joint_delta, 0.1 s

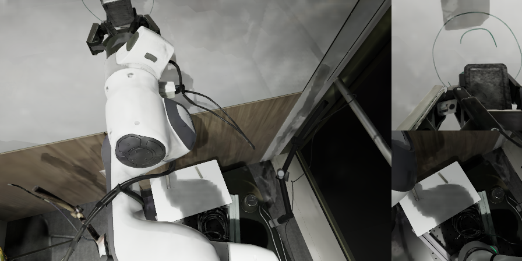R joints -20 -45 24 -148 -9 191 25, 516 96 711, 100 -2 -7, 2 100 0, 51. Camera 15 69 1047, 48 -13 -87, -27 -96 0

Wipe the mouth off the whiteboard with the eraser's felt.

R475520523511503515507460
